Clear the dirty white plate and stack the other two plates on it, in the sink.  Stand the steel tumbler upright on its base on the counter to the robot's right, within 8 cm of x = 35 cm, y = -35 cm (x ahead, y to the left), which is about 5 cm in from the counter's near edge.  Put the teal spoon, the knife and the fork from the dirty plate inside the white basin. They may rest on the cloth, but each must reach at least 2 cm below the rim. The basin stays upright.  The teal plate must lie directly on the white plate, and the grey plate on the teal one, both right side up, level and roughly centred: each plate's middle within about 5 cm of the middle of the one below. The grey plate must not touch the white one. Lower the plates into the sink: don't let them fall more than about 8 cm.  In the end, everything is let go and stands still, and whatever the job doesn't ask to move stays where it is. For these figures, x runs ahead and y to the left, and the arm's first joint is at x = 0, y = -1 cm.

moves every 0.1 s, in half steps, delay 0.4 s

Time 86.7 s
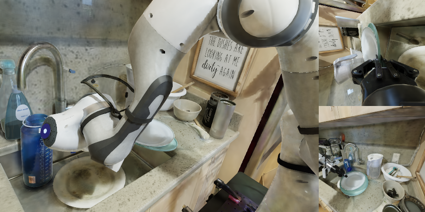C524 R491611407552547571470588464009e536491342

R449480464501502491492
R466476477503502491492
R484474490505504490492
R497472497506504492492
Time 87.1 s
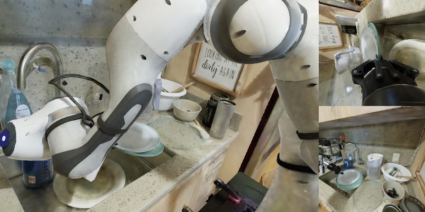C524 R476611396550548572470588462009e531497338

R506470500506504492492
R509470501504504492492
R511468501504504492492
R511468501504504492492
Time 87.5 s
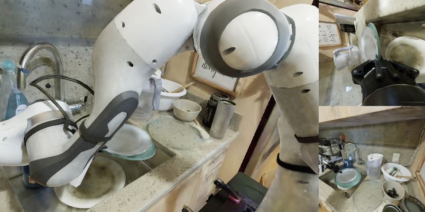C524 R470612392550549572471587461009e528501337

R509472501504502492492
R504480501
R504488501
R503494501
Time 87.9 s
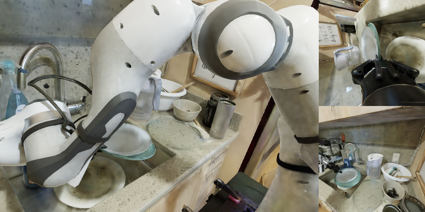C524 R470611392551548571471588462009e527502336

hold
hold
hold
hold
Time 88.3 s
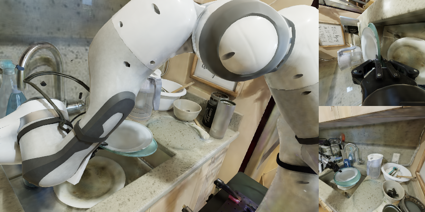C524 R470608392553545572473589464009e527502335

hold
hold
R502514499
R503528501500498500492
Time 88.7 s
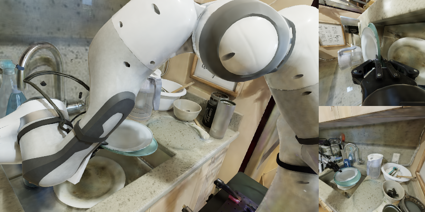C524 R471608392553545572474589464009e527502335

R501556504499494498492
R500582506499492498492
R496602508499490498492
R493610511502488499492
R488604514502486499492
R480594515501486502492
R471584513498484501492
R464578512494482500492
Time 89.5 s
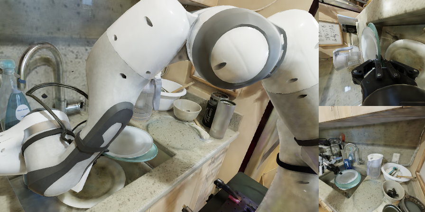C524 R472617392553545572477589462009e525506335

R454566506491478499492
R446558502487474498492
R442540495485474499492
R440526490485474500492
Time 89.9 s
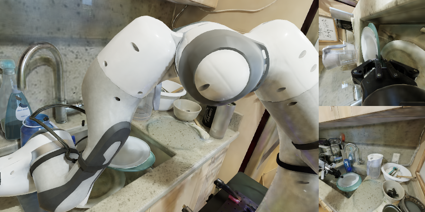C524 R471630392549545575482589458009e522513335

R441514485485474500492
R443506485486476502492
R450508482483482505492
R459508482482488510492
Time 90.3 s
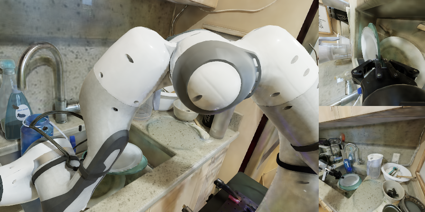C524 R465636391541549577488586451009e521515335

R465512484480492515492
R470516484480496517492
R476520483478500517492
R481524479476500518492
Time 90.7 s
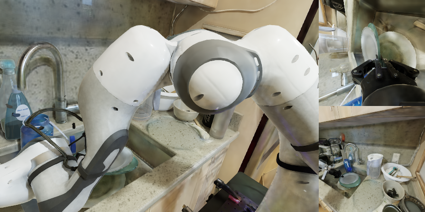C524 R459637388534554577492583445009e521515335

R481538473476502518492
R483550466476504518492
R483562459476506518492
R484572457475506521492
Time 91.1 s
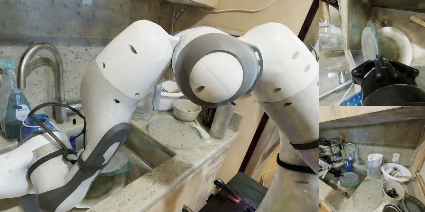C524 R455637388531560574488579440009e521513337

R484578455475508521491
R483586453475508521491
R482590451475508521490
R482592451475508521490
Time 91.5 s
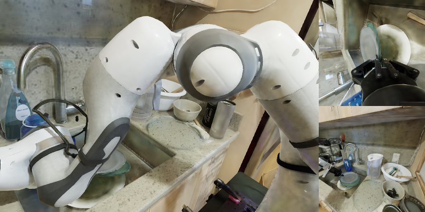C524 R453637388529564571484576437010e522512338

R484584455476508518488
R485574459480506515488
R485566461481506514487
R488564462481506514490
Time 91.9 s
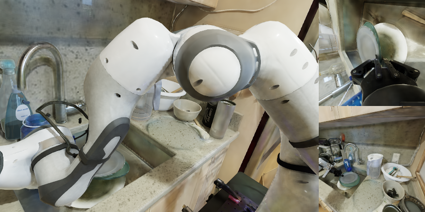C524 R452640387527568568480573435013e522513339

R488562462481506512490
R488562464481506512490
R490556468484504509485
R491540478490502507484
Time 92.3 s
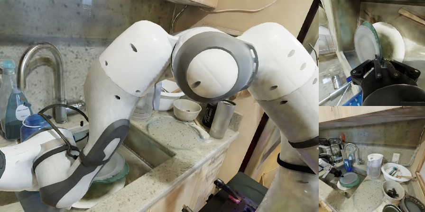C524 R452643386526569567478572434014e521514340

R492522488495500504482
R491510492497500503481
R492502496499500503481
R494498500499500503480
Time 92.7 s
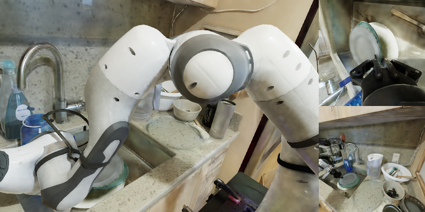C524 R451648382525574562474567430019e521515341

R497498503
R499498504
R499498504
R499498504
